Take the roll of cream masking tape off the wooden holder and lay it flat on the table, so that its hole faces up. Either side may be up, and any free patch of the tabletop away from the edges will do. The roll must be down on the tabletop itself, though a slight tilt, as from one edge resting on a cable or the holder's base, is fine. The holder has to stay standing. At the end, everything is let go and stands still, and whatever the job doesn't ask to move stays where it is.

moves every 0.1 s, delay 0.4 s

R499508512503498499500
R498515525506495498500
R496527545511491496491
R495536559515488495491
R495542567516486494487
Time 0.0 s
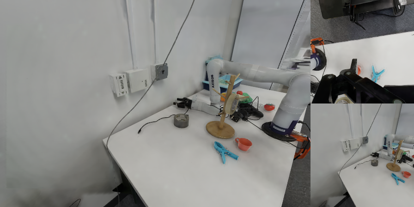C528 R603525303520598501416518448087e673460218

R495544570517485493494
R495543571517485493490
R495542571517484493495
R494541570517484493490
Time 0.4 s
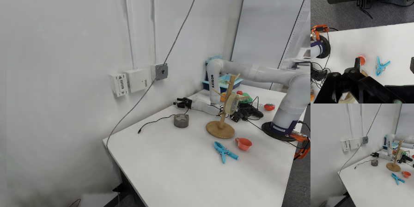C528 R601536320523596518423529443074e669458222

R493541570517485494494
R492542569517485494489
R491544569517486495495
R491546567518486495491
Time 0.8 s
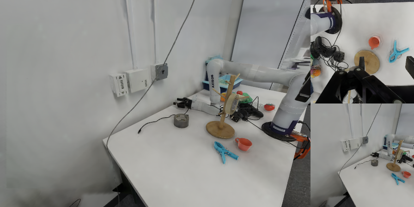C528 R600548340524589538434544439064e661456231

R490548566518485495495
R490551564518485495492
R488552564518484496500
R488553557519484497500
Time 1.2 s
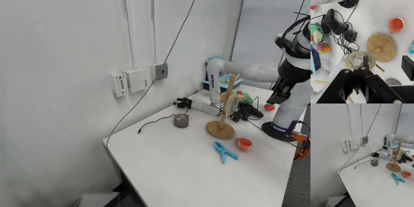C528 R599559358524580556446558439055e654455242

R489555551519483497500
R491552541517484498500
R494547535516486497500
R495536529514490498500
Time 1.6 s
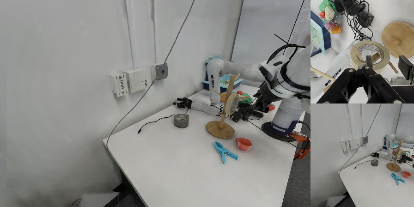C528 R599573374519564574461574445047e646458259

R495527524512492499500
R495514518509495500500
R494504513506497501500
R494497510504498501500
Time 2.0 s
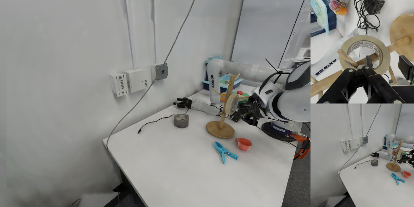C528 R599590384508550586473584453047e640464276

R495494508503498501500
R496494507503499501500
R497495505503499501500
R498497504
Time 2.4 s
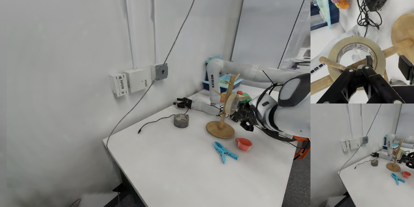C528 R599594386506547588475586456047e638467281

R498498503
hold
hold
hold
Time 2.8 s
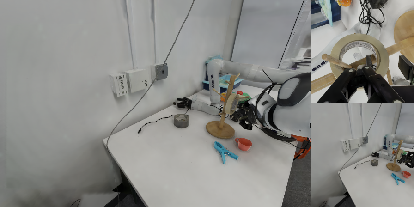C528 R598592387504545589475587457047e638467281

hold
hold
hold
hold
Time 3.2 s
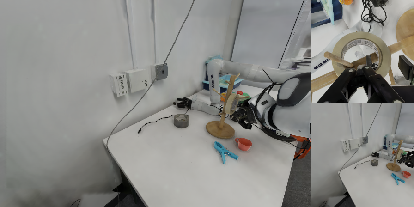C528 R597592388504545589475587458047e638467281

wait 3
R498506506501500501500
R495511514503501503500
R493516520504501504500
R492520523505501504500
R493520522504501504500
R494517520502501503500
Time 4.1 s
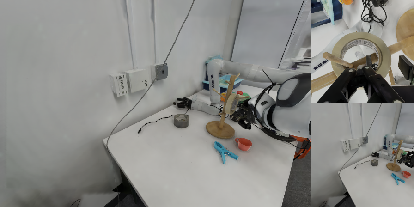C528 R597593390504543590473588460047e637469283

R496512516
R498507514
R499503510
R500502507
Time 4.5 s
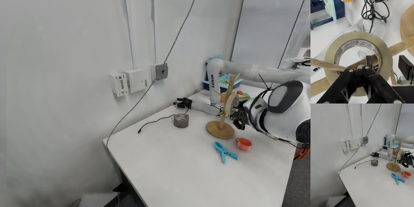C528 R595598395503540592470588463047e635473288

R501501504
R501501502
hold
hold
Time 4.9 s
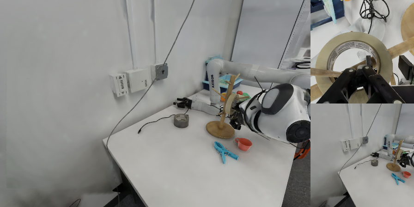C528 R595599398503539592470588464047e634475291

R501501500500500500460
R501501500500500500460
R501501500500500500460
R501500500500500500466
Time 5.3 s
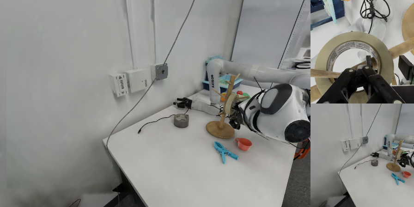C528 R595599399503539592470588464045e634476292

R501500500499500500475
R500500500499500500477
R500500500499500500477
R500500500499500500477
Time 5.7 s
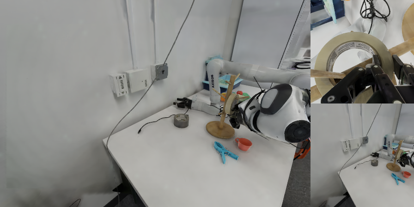C528 R595600399503539592470588464024e634476292

hold
hold
hold
hold
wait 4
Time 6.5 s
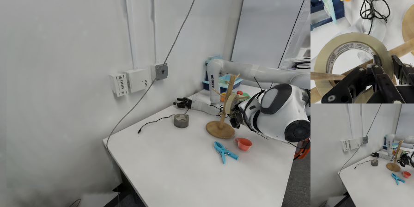C528 R595600399503539592469588464024e635476292

R506490492497500497490
R513481485494500494490
R523472475491500490490
R533464467489501488490
R541457459488501486490
R546454455487501485490
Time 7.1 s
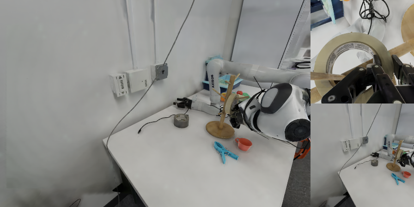C528 R595600398503542591471587461024e636474290

R546456451487501484490
R544459448486502483490
R533472444484502483490
R523484441483502483490
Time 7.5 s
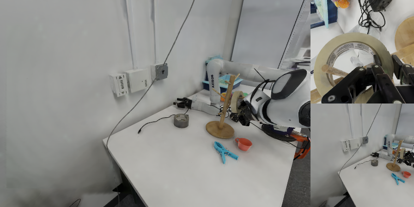C528 R603592391508553584482584449024e640467281

R509500439481501482490
R499511438480501482490
R492518437480501481490
R491522438480502479490
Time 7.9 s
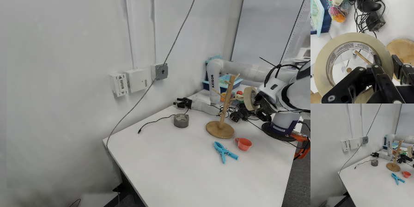C528 R611583376519566573497575434024e646460267

R489527438480502478490
R487531439479502478490
R483540441479502479490
R478546444479503479490
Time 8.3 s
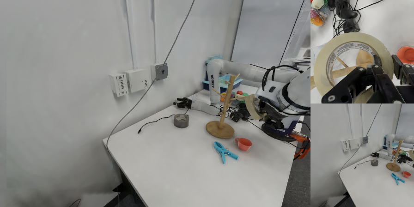C528 R606588359530576558508559420024e644458262

R474551448479503480490
R472555450479503480490
R470557451480503480490
R470557452480503480490
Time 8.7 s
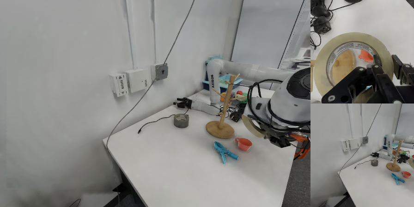C528 R598599341543579543518539410024e636462266

R472553455482504481490
R474548459483504482490
R480539467487503484490
R485530473489503486490
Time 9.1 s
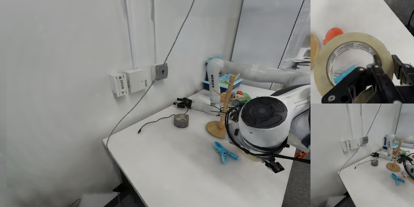C528 R588614327555579528522518404024e624471276

R494517482493503488490
R501506489496502491490
R506499493498502492490
R509494493499502493490
